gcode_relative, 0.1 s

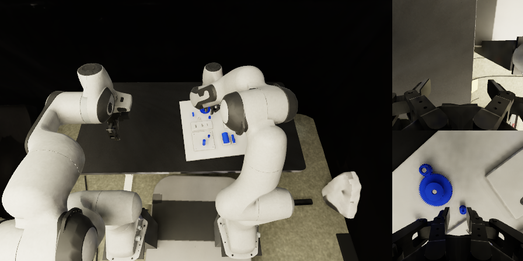R 570 -148 65, 0 0 -100, -53 -85 0, 27. L 324 250 297, -4 1 -100, -100 0 4, 85. Camera -182 -46 1140, 50 -2 -86, -3 -100 1

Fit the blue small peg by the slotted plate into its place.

T1 G91 G1 X-2.5 Y-0.7 Z-1.4 A0.1 B0.1 C0.8 S27.4
